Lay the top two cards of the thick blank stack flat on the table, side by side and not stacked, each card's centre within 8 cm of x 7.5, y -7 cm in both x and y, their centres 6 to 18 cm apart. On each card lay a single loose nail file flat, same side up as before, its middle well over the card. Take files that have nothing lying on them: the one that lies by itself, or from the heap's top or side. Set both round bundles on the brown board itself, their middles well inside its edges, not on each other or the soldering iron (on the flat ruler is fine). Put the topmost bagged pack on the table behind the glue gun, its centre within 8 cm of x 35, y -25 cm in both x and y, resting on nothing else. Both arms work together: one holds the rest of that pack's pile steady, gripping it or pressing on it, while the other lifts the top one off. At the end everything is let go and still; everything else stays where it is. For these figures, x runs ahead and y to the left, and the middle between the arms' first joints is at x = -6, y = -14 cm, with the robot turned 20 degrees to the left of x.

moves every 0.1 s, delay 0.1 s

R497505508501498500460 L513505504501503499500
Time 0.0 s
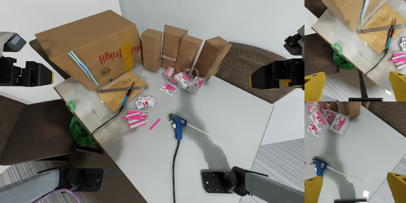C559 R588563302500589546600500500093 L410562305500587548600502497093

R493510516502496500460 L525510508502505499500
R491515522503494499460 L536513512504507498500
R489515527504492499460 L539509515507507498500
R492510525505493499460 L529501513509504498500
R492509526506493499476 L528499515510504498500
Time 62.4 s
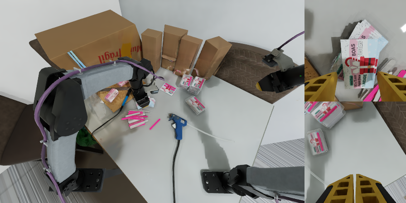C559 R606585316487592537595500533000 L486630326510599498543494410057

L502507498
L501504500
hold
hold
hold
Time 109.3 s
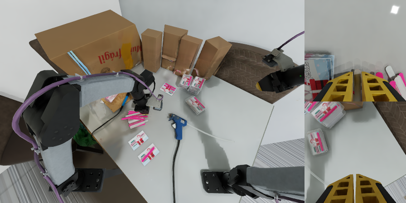C559 R606585316487592537595500533000 L493636312524596489486492401008

L500485498
L499477494
L498470489500499500500
L496469476500491500500
L496467467501483499500
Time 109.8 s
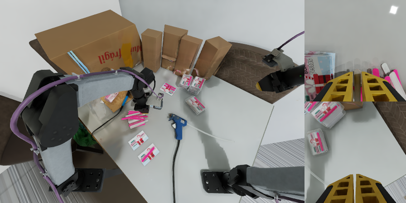C559 R606585316487592537595500533000 L493632312524596488487491401008

L495475459501478499500
L497487461502475500500
L498496467503472500500
L498499472504470499500
L499497474505469498500
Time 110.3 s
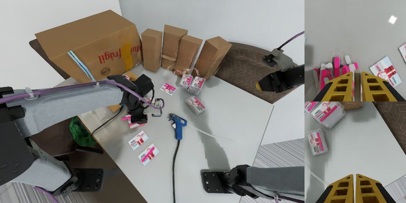C559 R606585316487592537595500533000 L490625295524597491509488401008

L500495475506469498500
L501499476506471497500
L501504478506474497500
L500507485506479497500
L501510495506485497500
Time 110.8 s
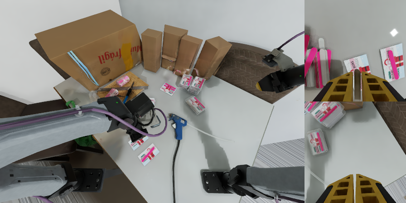C559 R606585316487592537595500533000 L488626279522597500542490410008

L503511502506490497500
L504511504506494496500
L504511505506497496500
L503511505506499497500
L503510505506499498500
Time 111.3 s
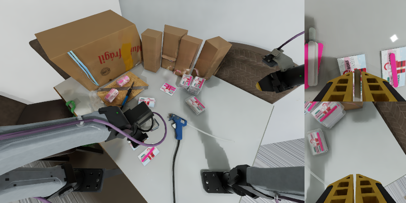C559 R606585316487592537595500533000 L487631277523597503551490415008

L503511505505499498500
L502513504505500499500
L501515504504500499500
L501514503504500500500
L501511503504500500500
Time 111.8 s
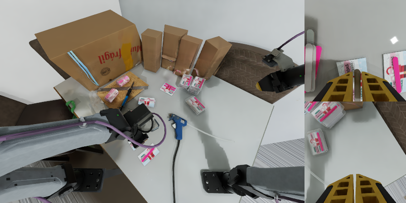C559 R606585316487592537595500533000 L488633277524597504552491415008

L501508503504500500500
L500507503503500499500
L499507503503500500500
L500506502
L501503503
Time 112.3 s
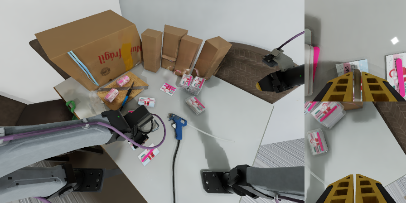C559 R606585316487592537595500533000 L488635277525597506552492415008

L501501502
hold
hold
hold
hold
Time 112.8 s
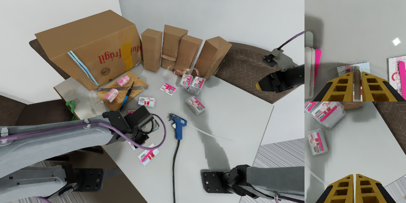C559 R606585316487592537595500533000 L489635278525597507552493415008

R500500500500500500540 L499500499500500500520
R500500500500500500540 L499500499500500500520
R500500500500500500540 L499500499500500500512
R500500500500500500540
R500500500500500500540
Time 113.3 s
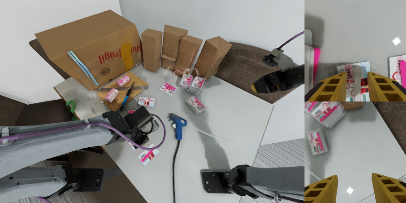C559 R606585316487592537595500533057 L488636278524597507552493415027

R500500500500500500526
R500500500500500500510
hold
hold
hold
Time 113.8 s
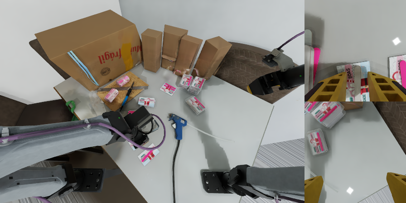C559 R606585316487592537595500533092 L488636278524597507552493415027

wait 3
L500486500
L498473501
L490461501500498500500
L484452502500495501500
L484463501499496501500
L473471502498491504500
L463477502496487506500
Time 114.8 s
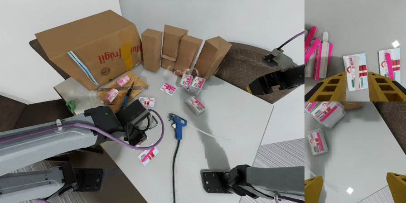C559 R606585316487592537595500533092 L486624278527596510553494416027

L461477502497485506500
L459473502497483505500
L457473501497481505500
L462477501497483505500
L461476501497482505500
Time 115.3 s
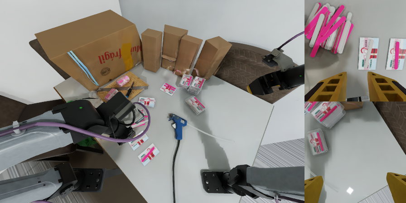C559 R606585316487592537595500533092 L473616280521597513568495427027

L459475501497482505500
L463477501498484504500
L462475500498483505500
L462475498497484505500
L462476499497484505500
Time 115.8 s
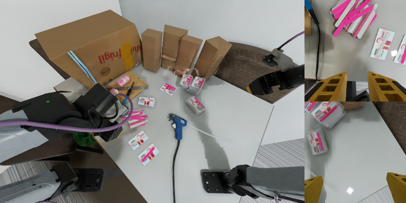C559 R606585316487592537595500533092 L460609281515598515582497443027

L465478498497486504500
L470481496497489504500
L475483496497491503500
L479484496498493503500
L482485497498494502500
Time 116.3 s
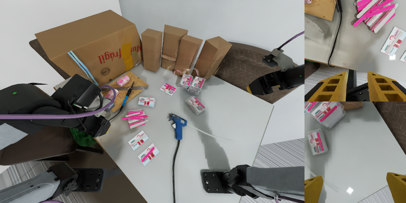C559 R606585316487592537595500533092 L450604282509598516589498455027

L484486497499495502500
L485487497499496502500
L486487497499497502500
L486487497499497502500
L488488498499497501500
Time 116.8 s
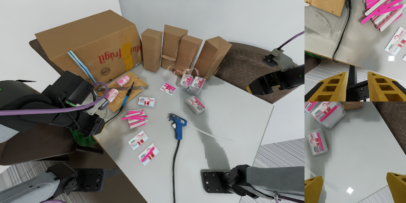C559 R606585316487592537595500533092 L445602282507599515593499462027

L490489497
L493490497
L495490497
L496491497
L496491497
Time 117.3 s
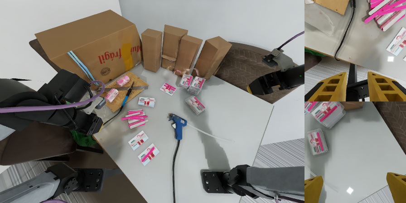C559 R606585316487592537595500533092 L444601282506599515594499465027

L496493498
L497496498
L498499498
hold
hold
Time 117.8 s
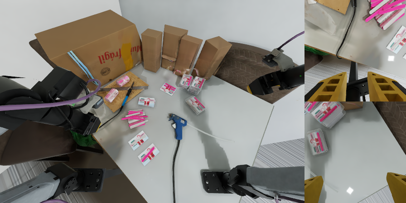C559 R606585316487592537595500533092 L443599281506599514593500464027

hold
hold
hold
hold
hold
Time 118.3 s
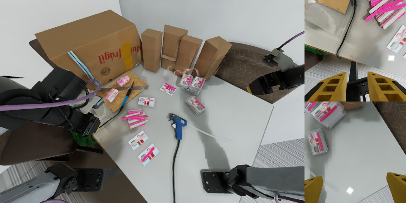C559 R606585316487592537595500533092 L443599281506599514593500464027

hold
hold
hold
hold
hold
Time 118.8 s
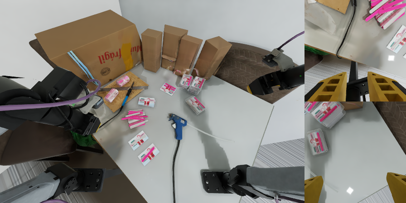C559 R606585316487592537595500533092 L443599281506599514593500464027

hold
hold
hold
hold
hold
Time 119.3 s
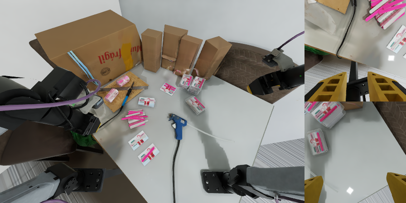C559 R606585316487592537595500533092 L443599281506599514593500464027

done
